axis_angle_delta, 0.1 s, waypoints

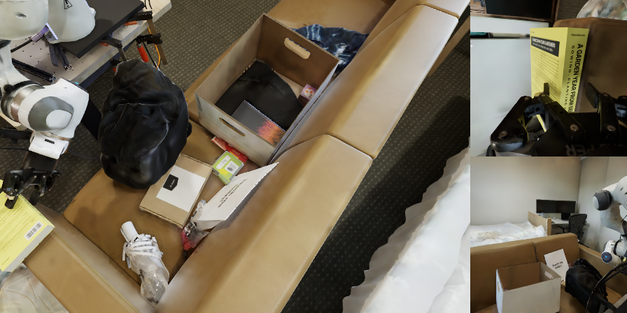R 318 -493 267, 5 -87 -49, -2 49 -87, 59. Camera 920 -367 1029, -26 37 -89, 81 58 0

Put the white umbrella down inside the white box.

position: -0.8 2.5 0.4; rotation: 0.83 -0.52 -0.18 2.8; gripper: 6.0
